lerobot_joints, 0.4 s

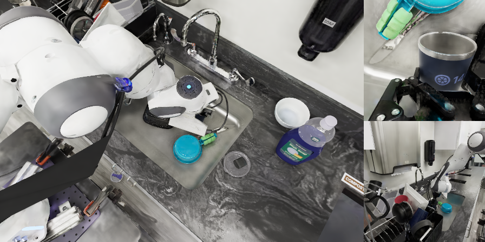R joints -20 58 10 -104 27 176 -63, 646 -130 -89, 29 10 -95, -32 95 0, 85. Camera 247 -390 773, 34 29 -89, 64 -77 -1
{"j1.pos": -20.0, "j2.pos": 57.8, "j3.pos": 9.8, "j4.pos": -103.9, "j5.pos": 27.1, "j6.pos": 175.6, "j7.pos": -62.6, "grip.pos": 97}

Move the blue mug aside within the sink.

{"j1.pos": -18.7, "j2.pos": 50.8, "j3.pos": 8.0, "j4.pos": -108.5, "j5.pos": 27.2, "j6.pos": 172.9, "j7.pos": -60.8, "grip.pos": 74}
